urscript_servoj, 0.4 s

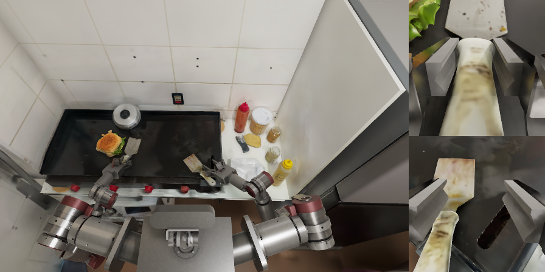R joints 119 -92 -100 -120 13 93 0, 394 -84 268, 64 48 -60, 60 -80 0, 52. L joints 89 93 -77 -122 18 72 -21, 467 394 209, 80 -10 -60, -12 -99 1, 31. Camera -148 -45 1383, 55 -1 -84, -1 -100 1
servoj([2.0726, -1.6021, -1.7518, -2.0875, 0.2295, 1.6181, 0.0007]) # right
rq_move(94) # right
servoj([1.5590, 1.6249, -1.3388, -2.1355, 0.3172, 1.2502, -0.3678]) # left
rq_move(159) # left

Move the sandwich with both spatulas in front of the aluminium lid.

rq_move(92) # right
servoj([1.5660, 1.6249, -1.3213, -2.1247, 0.3473, 1.2340, -0.3885]) # left
rq_move(255) # left
